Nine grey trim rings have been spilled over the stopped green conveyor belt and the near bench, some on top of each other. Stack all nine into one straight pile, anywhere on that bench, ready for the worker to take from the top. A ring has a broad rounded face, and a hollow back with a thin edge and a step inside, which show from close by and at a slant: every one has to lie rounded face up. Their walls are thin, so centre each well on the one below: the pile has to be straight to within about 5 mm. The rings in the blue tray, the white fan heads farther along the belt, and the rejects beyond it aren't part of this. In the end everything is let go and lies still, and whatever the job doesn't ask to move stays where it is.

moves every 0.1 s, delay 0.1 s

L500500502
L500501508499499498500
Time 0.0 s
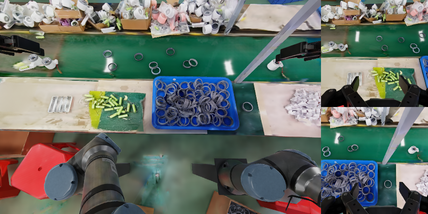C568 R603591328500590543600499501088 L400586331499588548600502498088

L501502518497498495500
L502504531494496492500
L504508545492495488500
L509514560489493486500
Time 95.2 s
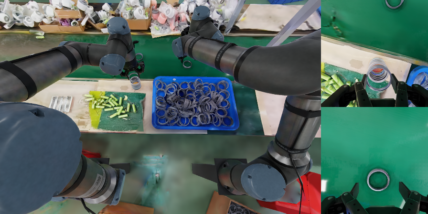C568 R546685403500600499597500525087 L464667361500600500597500524057

R502501500
hold
hold
hold
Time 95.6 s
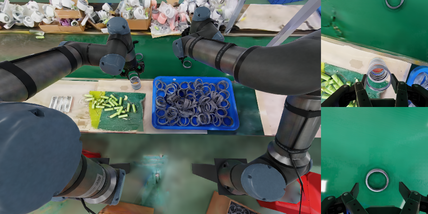C568 R547686403500600499597500525087 L464667361500600500597500524057

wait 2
R499504500500500500488 L501504500
R498509500500500500488 L501509499
R498514500500500500488 L501514499
R497519500 L501517498
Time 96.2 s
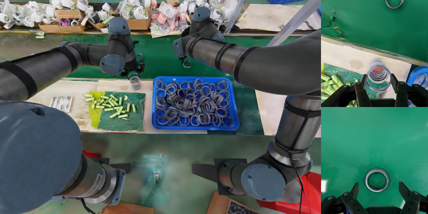C568 R547686403500600500597500525081 L464668362500600500597500524057

R497518500 L501515499
R498514500 L500512499
R498510499 L500508499
R499507499 L500506499
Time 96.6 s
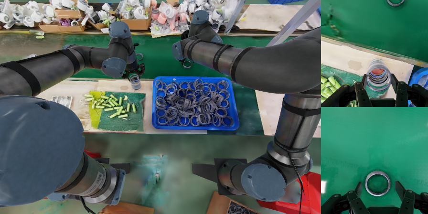C568 R546690403500600500597500525075 L464671361500600500597500524057

R499505499 L500504499
R499504499 L500502499
R499502500500500500460 L500501499500500500519
R499502500500500500460 L500501499500500500519
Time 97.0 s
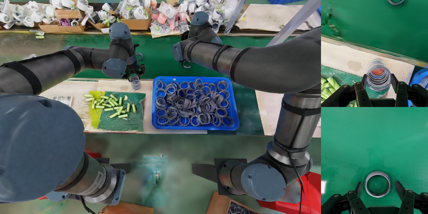C568 R546691403500600500597500525075 L464672361500600500597500524057

R499501500500500500460 L500500499500500500519
L500500500500500500519
R499500500500500500460 L500499500500500500513
R499499500500500500460
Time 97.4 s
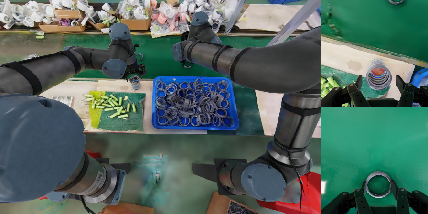C568 R546691403500600500597500525057 L464672361500600500597500524076

R499487500500500500460 L500486500500500500512
R500474500500500500460 L500474500500500500512
R485462492 L501461517500500500512
R471452486 L501453534500500500512
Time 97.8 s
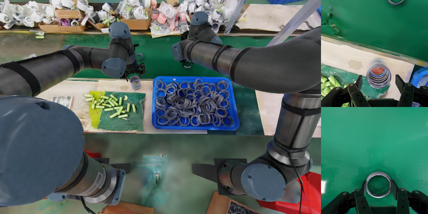C568 R546690403500600499597500525057 L464670361500600500597500524081

R472460486 L501462532
R477471489 L500473526
R486482493 L499485516
R493489497 L499493508
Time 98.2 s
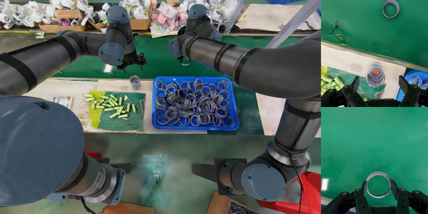C568 R540681400500600499597500525057 L464661368500600500597500524087

R497494499 L499497504
R500497500 L500499502
R502500501
R503502502
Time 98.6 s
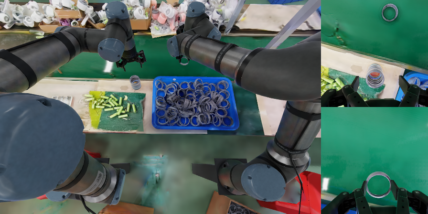C568 R538678399500600500597500525057 L464659370500600500597500524088

R503503502
R503503502
R503503501
R501503500
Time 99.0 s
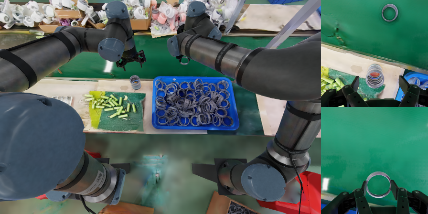C568 R538678399500600500597500525057 L464659370500600500597500524088

R500503500
hold
hold
hold
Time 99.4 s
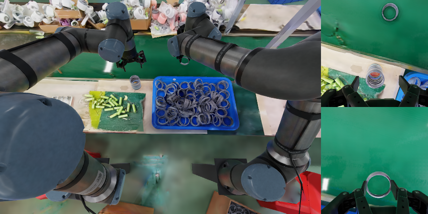C568 R539679400500600500597500525057 L464660369500600500597500524088

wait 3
L490498501
L464496500
L428492497
L390490489
L362489479
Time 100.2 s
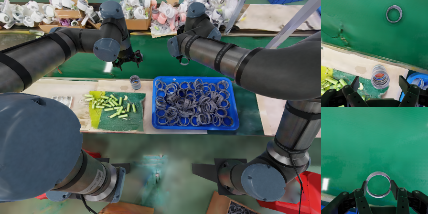C568 R538679399500600500597500525057 L456659369500600500597500524088

L385491479
L380492469
L385493461
L391495457
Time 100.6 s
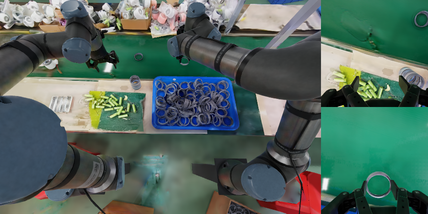C568 R538679399500600499597500525057 L427656365500600500597500524088

L411496461
L439498471
L464499481
L481500489
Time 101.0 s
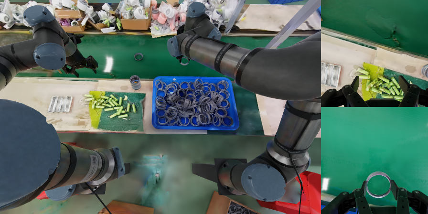C568 R538679399500600500597500525057 L405655357500600500597500524088

L491501494
L495501497
L498501498
hold
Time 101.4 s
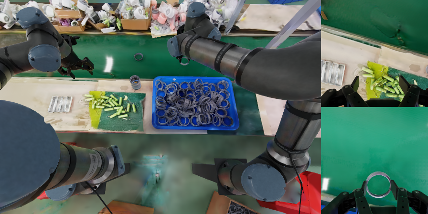C568 R538679399500600500597500525057 L401655355500600500597500524088

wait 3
R482497496
R436489482
R374477458
R382479459
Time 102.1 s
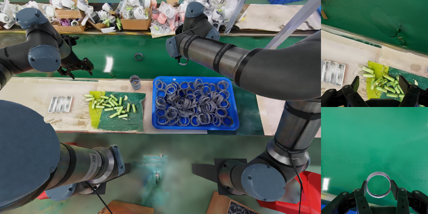C568 R533678398500600500597500525057 L401655354500600500597500524088

R406483466
R377477444
R405482454
R368474425
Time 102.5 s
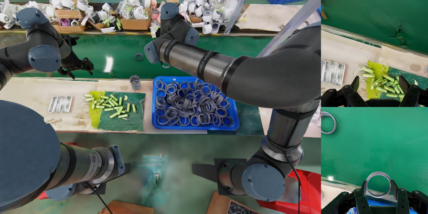C568 R506673389500600500597500525057 L401655354500600500597500524088

R396479437
R384475420
R414481438
R425483441
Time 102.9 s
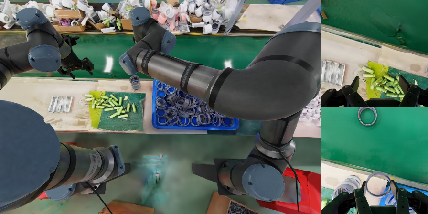C568 R478668373500600500597500525057 L401655354500600500597500524088

R450489459
R469493473
R483496485
R491498492
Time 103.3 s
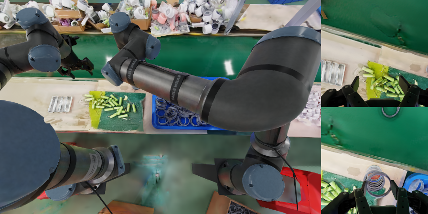C568 R464665362500600500597500525057 L401655354500600500597500524088

R495498496
R497499498
R499499499
hold
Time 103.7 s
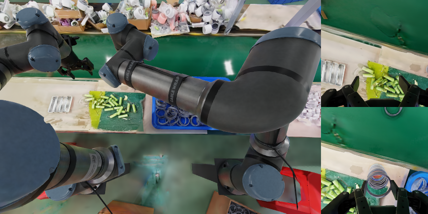C568 R463664361500600500597500525057 L401655354500600500597500524088

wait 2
R501505500
R500509500
R500514500
R500518500
R501518500
R501515500
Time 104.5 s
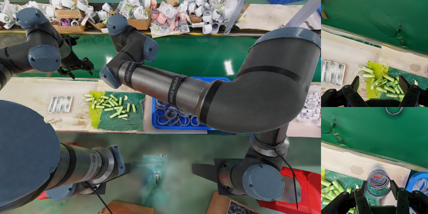C568 R463666361500600500597500525057 L401655354500600500597500524088

R501511500
R501508500
R501506500
R501505500
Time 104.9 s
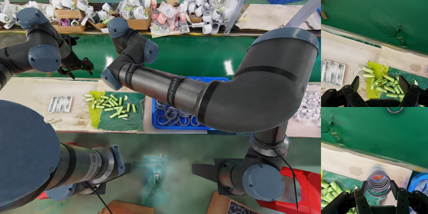C568 R463668361500600500597500525057 L401655354500600500597500524088

R500504500500500500519
R500503500500500500519
R500501500500500500519
R500500500500500500519
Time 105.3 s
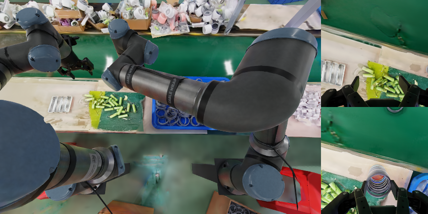C568 R463669361500600500597500525059 L401655354500600500597500524088

R500486500500500500525
R500474500500500500512
R516461498500500500512
R532451497500500500512
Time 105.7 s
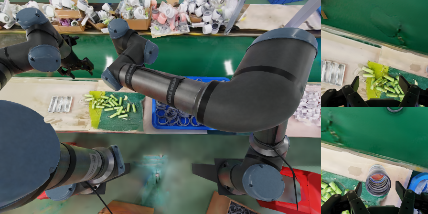C568 R463668361500600500597500525081 L401655354500600500597500524088

R531460497
R526471497
R516483498
R509490499
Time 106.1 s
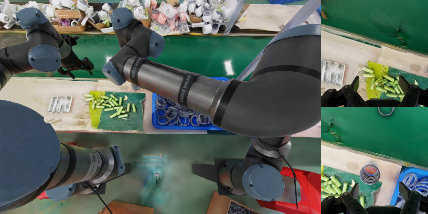C568 R469659360500600500597500525087 L401655354500600500597500524088

R505494500
R503496500
R502497500
R501498500
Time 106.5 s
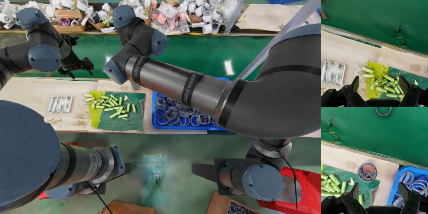C568 R471657360500600499597500525087 L401655354500600500597500524088

hold
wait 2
R511499501
R543495502
R587492500
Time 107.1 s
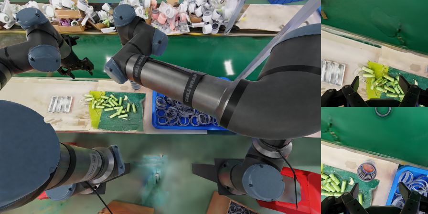C568 R472657360500600499597500525087 L401655354500600500597500524088

R628491494
R612493493
R627496484
R623500478
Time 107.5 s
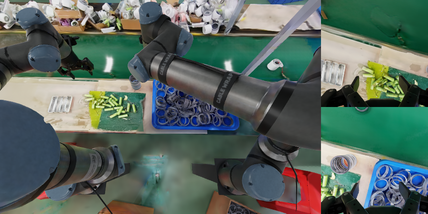C568 R496654359500600499597500525087 L401655354500600500597500524088

R608502477
R579503481
R549503487
R526502493
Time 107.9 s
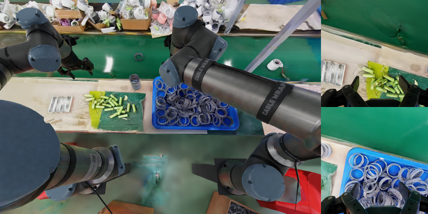C568 R521654354500600499597500525087 L401655354500600500597500524088

R512501497
R505501499
hold
hold
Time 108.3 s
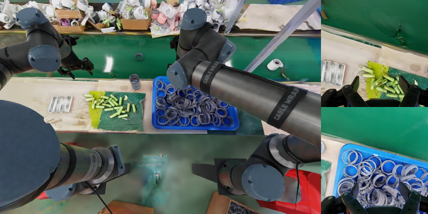C568 R526655353500600499597500525087 L401655354500600500597500524088

hold
R498500501
R498500501
R498500501
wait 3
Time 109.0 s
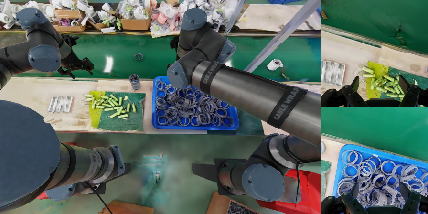C568 R526655353500600500597500525087 L401655354500600500597500524088

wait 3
L502500507
L508501524
L520504550
L536510580
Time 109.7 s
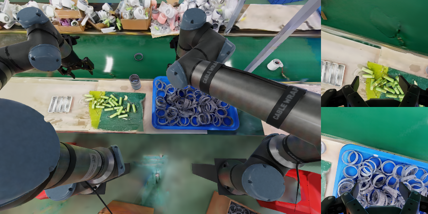C568 R526655353500600500597500525087 L401655355500600500597500524088

L557520606
L550519590
L569530601
L589542607
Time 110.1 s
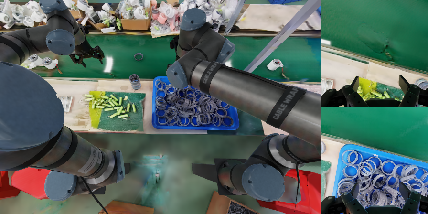C568 R526655353500600499597500525087 L412658377500600500597500524088

L576537585
L594548589
L572538562
L587548564
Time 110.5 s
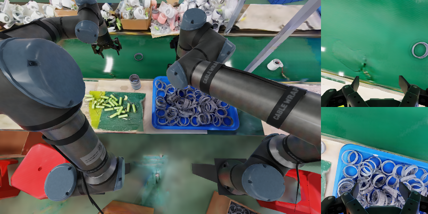C568 R526655353500600499597500525087 L431667399500600500597500524088

L596554560
L578545546
L578545539
L562537528
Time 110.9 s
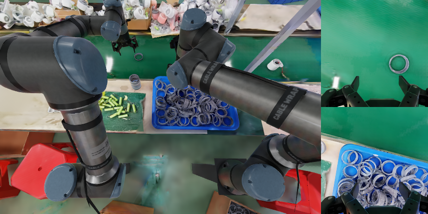C568 R526655353500600499597500525087 L449677412500600500597500524088

L544526519
L528517511
L515510506
L508505503
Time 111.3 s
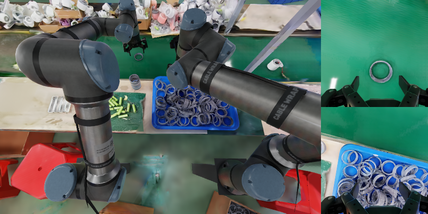C568 R526655353500600499597500525087 L463685418500600500597500524088

L504503502
L502502501
hold
hold
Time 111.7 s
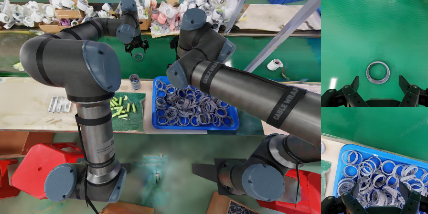C568 R526655353500600500597500525087 L464686419500600500597500524088

hold
hold
hold
L499505501500500500488
L498510502500500500488
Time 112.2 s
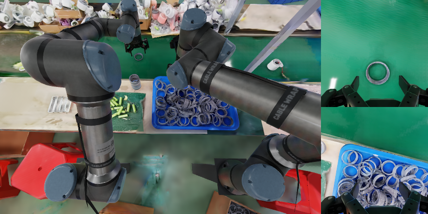C568 R526655353500600500597500525087 L464686419500600500597500524088

L498515503500500500488
L498519503
L498517502
L498513501
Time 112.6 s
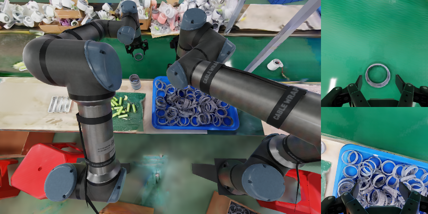C568 R526655353500600500597500525087 L464689420500600500597500524076

L498509500
L499506499
L499504499
L499503499
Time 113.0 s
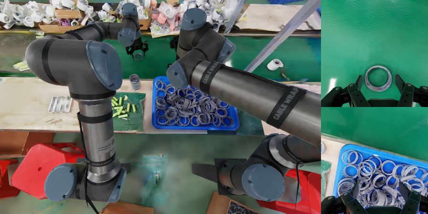C568 R526655353500600500597500525087 L464691420500600500597500524076

L499501500500500500460
L500500500500500500460
L500499500500500500460
hold
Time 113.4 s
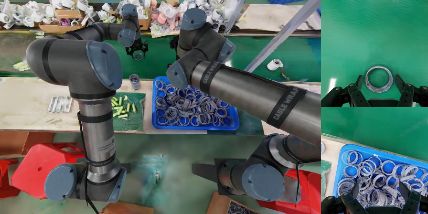C568 R526655353500600500597500525087 L464692420500600500597500524067

L500498500500500500460
L500496499500500500460
R500487499 L500480499500500500460
R500475499 L500463499500500500460
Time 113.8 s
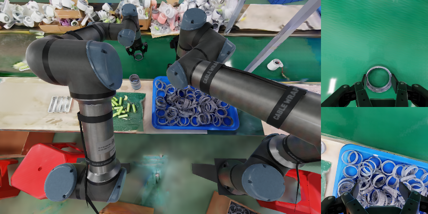C568 R526655353500600500597500525087 L464692419500600500597500524057

R494465502504500507500 L502447495496500493490
R488458505509500515500 L504436491492500486490
R479456508513500521500 L506430483488500479490
R473456512515500526500 L508428476486500475490
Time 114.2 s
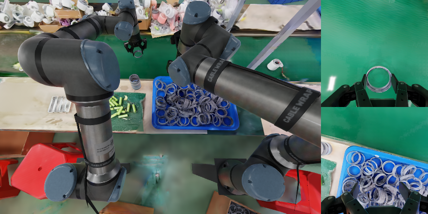C568 R525648353496600502597504525087 L464682418505600496597496524057

R468456513516500528500 L509426471485499472490
R465455515517500529500 L509425469484499471490
R464455515517500529500 L510424467484499471490
R463454515517500529500 L510424467484499471490
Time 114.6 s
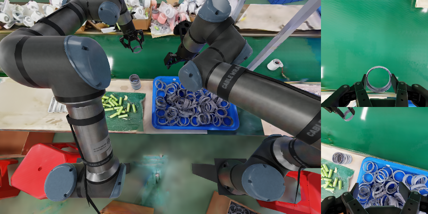C568 R517638357474595515594522526087 L466666411526595483594479526057

R463454515517500529500 L510424466484500471490
R463454515517500529500 L510424466484500471490
R463454515517500529500 L509424466484500470490
R463454515518500530500 L509424466483500470490
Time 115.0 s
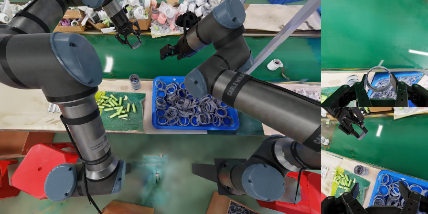C568 R508627361452583528587540531087 L468649403548583470587461531057

R463455515518500530500 L509424467483499470490
R463456515517500530500 L509424467483499471490
R464455514517500529500 L509425467483499471490
R464455514517500529500 L509426467483499471490
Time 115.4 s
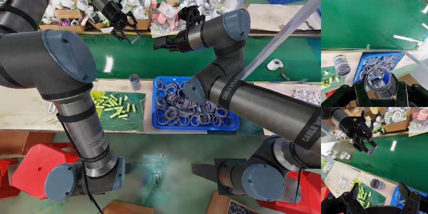C568 R499616365434564540575555538087 L470632395566563460575446538057

R464455514517500529500 L509426467483499471490
R463455513517499529500 L508426467483499470490
R463455513517499529500 L508426467483499470490
R463454513517499530500 L508426467483499470490
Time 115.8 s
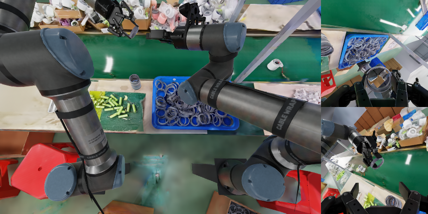C568 R490605369421540547560565546087 L473614386579539452560435547057

R463454513517500530500 L508426468483499471490
R464455513517500530500 L508426468483499471490
R473466509513500523500 L506443476487500478490
R482477506509500515500 L504461484492500485490
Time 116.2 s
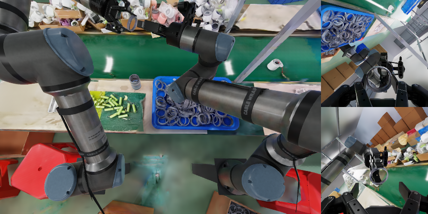C568 R481594373415512551544570556087 L474597378585512449544430557057

R490487503505500509500 L502477492495500491490
R495494501503500504500 L501488496498500496490
R497497500 L500494498
R498499500 L500497499
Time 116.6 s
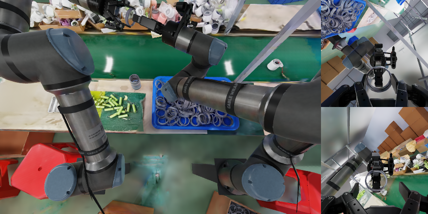C568 R478590374414501551537571560087 L475590375586500448537429561057

hold
hold
hold
hold
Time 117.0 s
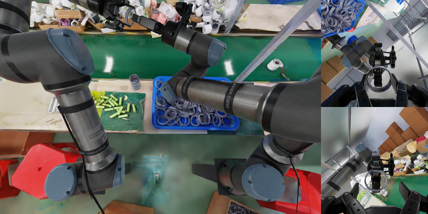C568 R478590374414500551536571561087 L475589375586500448536429561057

hold
R495499502500500500488
R490497503500500500488
R486496505500500500488
R483496506
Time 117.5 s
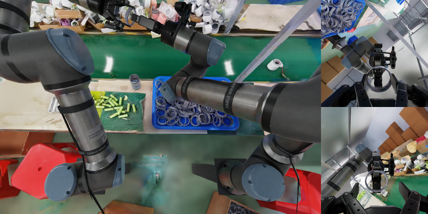C568 R477589374414500551536570561081 L475590375586500448537429561057

R485497506
R488498505
R492499504
R495499503
